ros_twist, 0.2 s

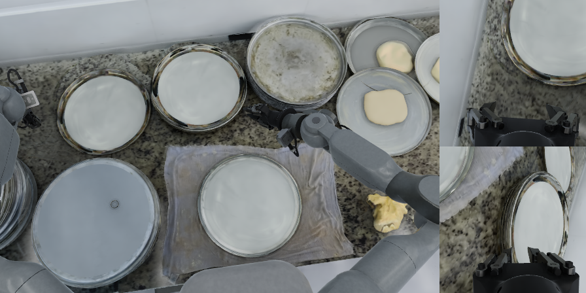R 621 -178 113, 54 52 -66, 48 46 75, 29. L 710 522 163, 45 13 -88, -85 -24 -47, 89. Camera 110 -14 1284, 32 -4 -95, -13 -99 0

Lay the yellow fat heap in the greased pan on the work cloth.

right_twist: {linear: {x: -0.047, y: -0.054, z: 0.208}, angular: {x: 0.00, y: 0.02, z: -0.01}}
right_gripper: {position: 0.071}
left_twist: {linear: {x: 0.000, y: 0.000, z: 0.000}, angular: {x: 0.00, y: 0.00, z: 0.00}}
left_gripper: {position: 0.089}
